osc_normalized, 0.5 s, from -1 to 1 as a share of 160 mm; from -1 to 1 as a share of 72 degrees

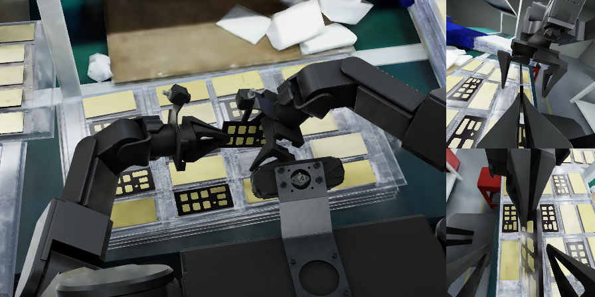R 473 -29 118, -1 64 -77, 100 2 0, 95. L 482 19 139, 5 -98 -19, -97 -10 24, 4. Camera -355 150 1170, 62 -10 -78, -16 -99 0

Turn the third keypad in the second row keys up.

[0.007, -0.008, -0.004, 0.002, 0.000, 0.001, -0.91, 0.003, 0.009, -0.006, -0.018, 0.767, 0.191, 1.00]
